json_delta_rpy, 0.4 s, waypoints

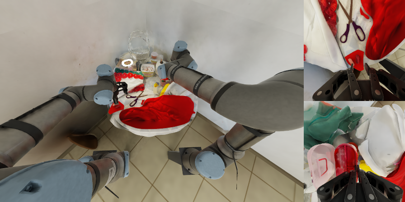R 622 -199 121, 7 0 -100, -100 -2 -7, 5. L 419 240 106, -4 11 -99, -94 -34 0, 44. Camera 78 -5 762, 46 -4 -89, -3 -100 3

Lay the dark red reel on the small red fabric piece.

{"right": {"position": {"x": 3.5, "y": -0.9, "z": -30.6}, "rotation": {"roll": 0.0, "pitch": 0.1, "yaw": -0.1}, "grip": 0.00}, "left": {"position": {"x": 0.2, "y": 0.0, "z": 0.2}, "rotation": {"roll": 0.0, "pitch": -0.1, "yaw": -0.1}, "grip": 0.52}}
